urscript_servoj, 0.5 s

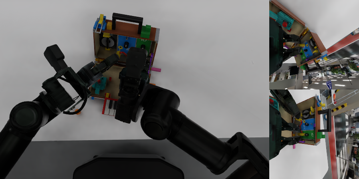R joints -39 -16 59 -91 -80 19 -79, 542 -27 74, 70 -15 -70, -19 -98 1, 14. L joints -22 34 -35 -95 114 19 33, 542 55 78, 60 -54 -59, 26 -56 78, 15. Camera 303 -1 843, 17 -1 -98, 2 -100 2
servoj([-0.6749, -0.2762, 1.0359, -1.5966, -1.3914, 0.3374, -1.3706]) # right
rq_move(217) # right
servoj([-0.3810, 0.5863, -0.6097, -1.6590, 1.9916, 0.3303, 0.5742]) # left
rq_move(216) # left

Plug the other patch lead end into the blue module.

servoj([-0.6967, -0.2781, 1.0510, -1.5754, -1.4119, 0.3299, -1.3631]) # right
rq_move(255) # right
rq_move(255) # left
